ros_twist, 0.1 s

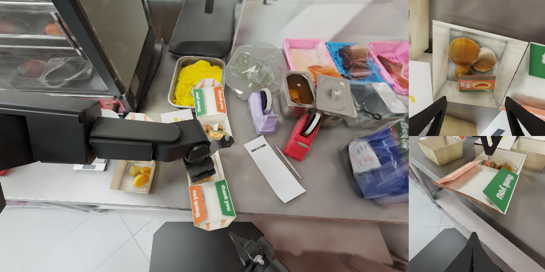R 226 -49 46, 68 56 -47, 63 -78 0, 0. L 408 48 81, -1 -1 -100, -92 -39 1, 73. Base. Camera 220 27 595, 49 0 -87, 0 -100 0

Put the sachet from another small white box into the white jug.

right_twist: {linear: {x: 0.000, y: 0.000, z: 0.000}, angular: {x: 0.00, y: 0.00, z: 0.00}}
right_gripper: {position: 0.000}
left_twist: {linear: {x: -0.025, y: 0.012, z: -0.014}, angular: {x: 0.10, y: 0.07, z: -0.08}}
left_gripper: {position: 0.075}
cmd_vel: {linear: {x: 0.000, y: 0.000}, angular: {z: 0.00}}
